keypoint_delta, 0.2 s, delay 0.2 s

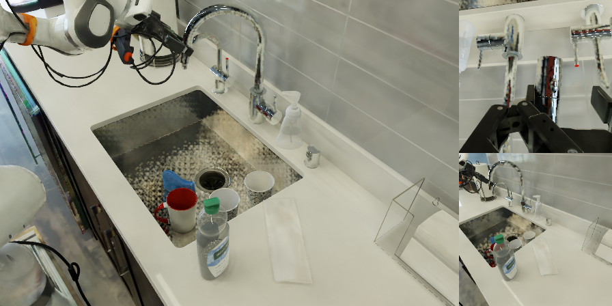R -122 539 1008, 68 66 32, -42 0 91, 65. Camera 798, 0 68 73, 100 0 0

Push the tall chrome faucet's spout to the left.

R502500562497500485515501482
